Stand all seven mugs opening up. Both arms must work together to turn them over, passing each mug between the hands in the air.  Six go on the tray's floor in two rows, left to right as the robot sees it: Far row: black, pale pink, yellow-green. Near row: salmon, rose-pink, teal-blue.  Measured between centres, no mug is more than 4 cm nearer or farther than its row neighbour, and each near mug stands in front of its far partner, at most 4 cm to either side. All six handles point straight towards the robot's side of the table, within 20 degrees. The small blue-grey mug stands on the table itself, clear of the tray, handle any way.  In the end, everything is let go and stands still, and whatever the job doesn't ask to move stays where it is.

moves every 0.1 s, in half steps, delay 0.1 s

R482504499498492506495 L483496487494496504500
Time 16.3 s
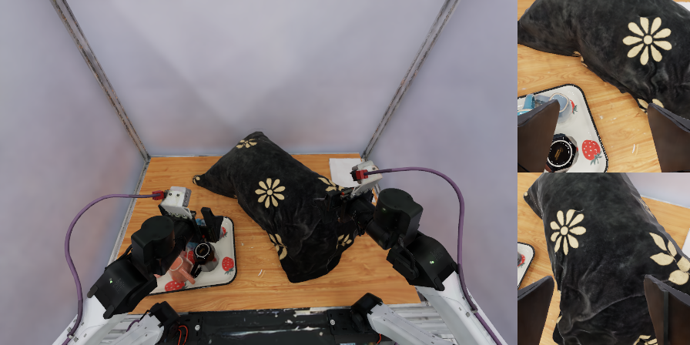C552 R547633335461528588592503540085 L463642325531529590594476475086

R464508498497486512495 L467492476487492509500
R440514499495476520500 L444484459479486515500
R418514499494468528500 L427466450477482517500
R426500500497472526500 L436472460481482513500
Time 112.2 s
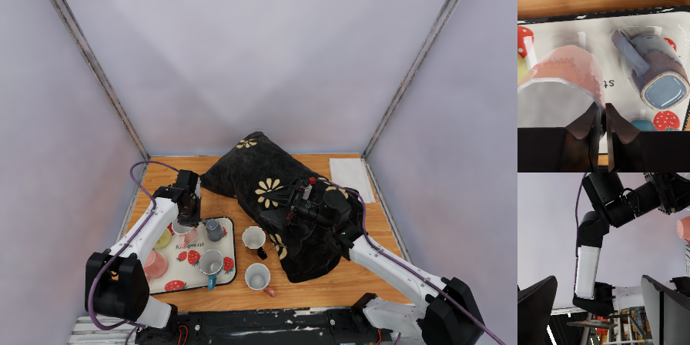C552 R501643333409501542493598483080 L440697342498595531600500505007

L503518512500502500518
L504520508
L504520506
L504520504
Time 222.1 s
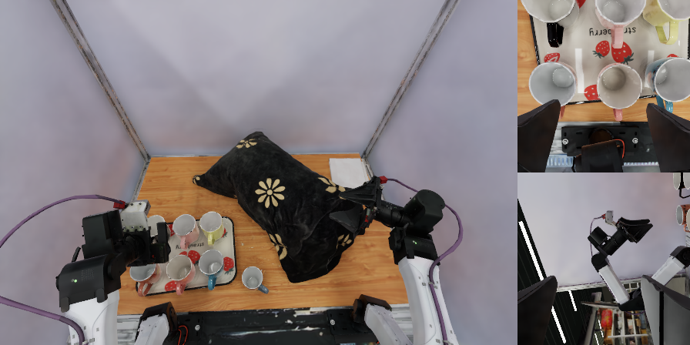C552 R548630325410500543491598482080 L428657304502575566600494503084

L515468475510492505500
L513474483506494506500
L507472482510492509500
L499468488512488509500
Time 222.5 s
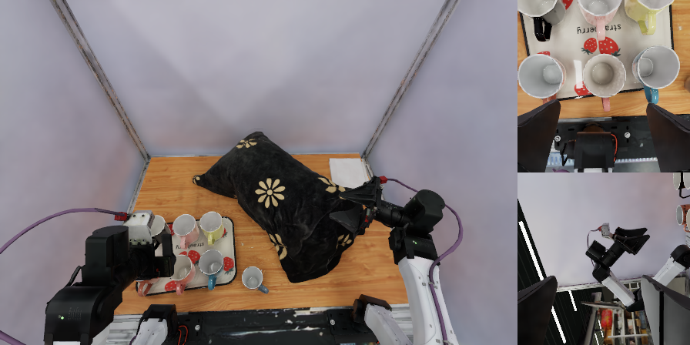C552 R548630325410500543491598482080 L432655298504572569600495500084

L494472492510486509500
L490474497510484507500
L488474499510484507500
L488474501510484507500
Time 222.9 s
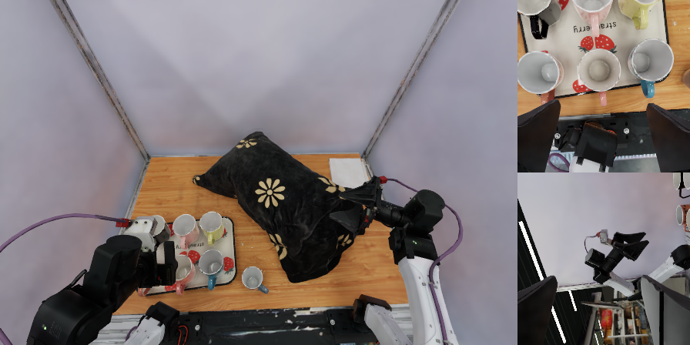C552 R548630325410500543491598482080 L434654295504571571600497498084

L490472499510484507500
L488476505510484507500
L485480511508482508500
L483486517506478508500
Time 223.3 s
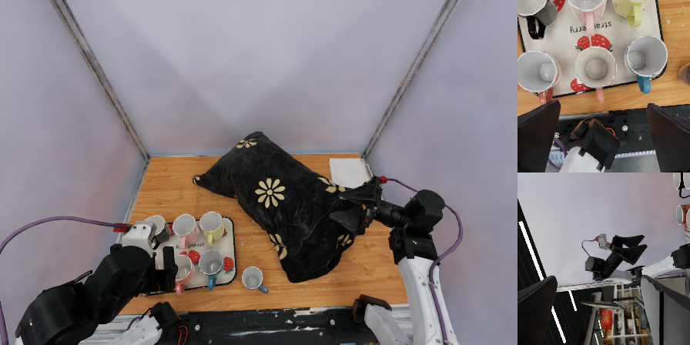C552 R548630325410500543491598482080 L435652293505569572600496497084

L487486517504484508500
L495484518504490506500
L497484518504492506500
L499486516504496506500
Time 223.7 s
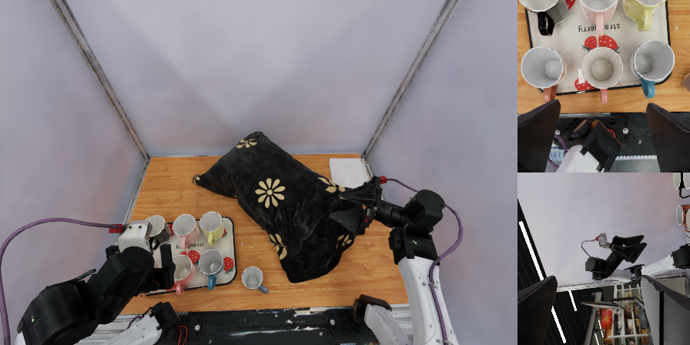C552 R548630325410500543491598482080 L433651294499568573600498504084

L499492510502498506500
L498496504
L498496500
hold
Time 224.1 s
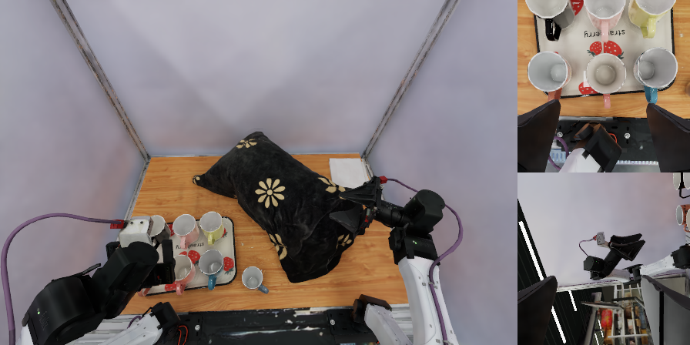C552 R548630325410500543491598482080 L433650295496568573600500505084

hold
hold
hold
hold
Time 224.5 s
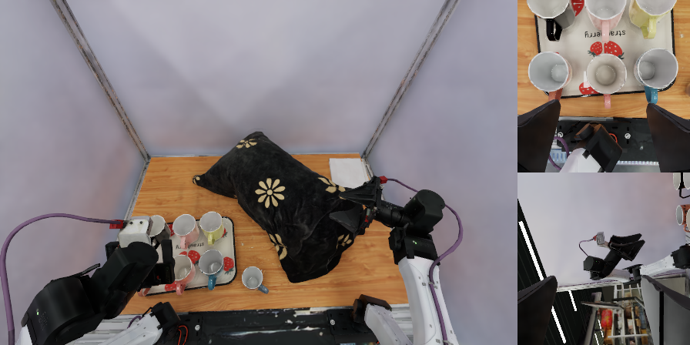C552 R548630325410500543491598482080 L433650295496568573600500505084

hold
hold
hold
hold
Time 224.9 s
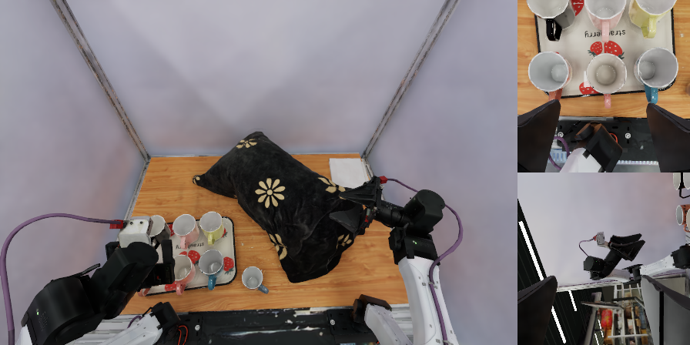C552 R548630325410500543491598482080 L433650295496568573600500505084

hold
hold
hold
hold
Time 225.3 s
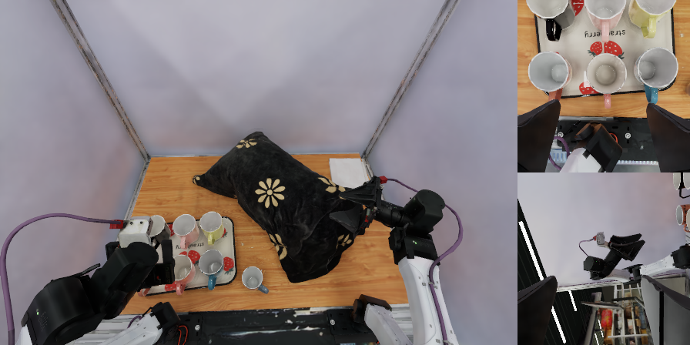C552 R548630325410500543491598482080 L433650295496568573600500505084

done
